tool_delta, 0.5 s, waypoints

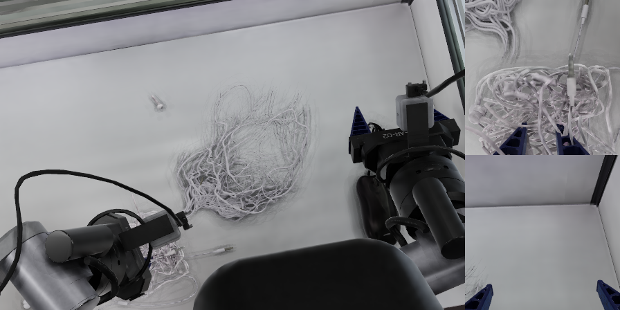R 223 983 242, -14 58 80, 98 0 18, 83. L -131 1065 39, 34 93 15, 42 -1 -91, 24. Camera 1122, 0 99 17, 100 0 0

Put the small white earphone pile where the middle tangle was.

R500500500500500500501 L502475489504501494476
